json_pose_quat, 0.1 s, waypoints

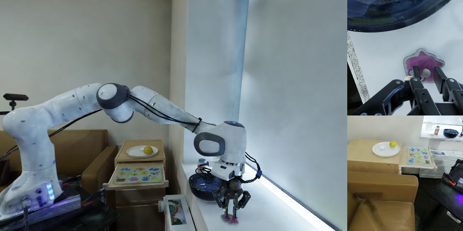R 390 -662 59, 1 0 -100, 54 -84 0, 27. Camera -204 -851 506, 79 60 -13, 61 -79 0
{"arm": {"position": [0.390, -0.662, 0.059], "rotation": [0.001, 0.960, 0.279, 0.004], "gripper": 0.027}}

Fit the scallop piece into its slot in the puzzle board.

{"arm": {"position": [0.390, -0.664, 0.055], "rotation": [0.012, 0.958, 0.287, 0.005]}}
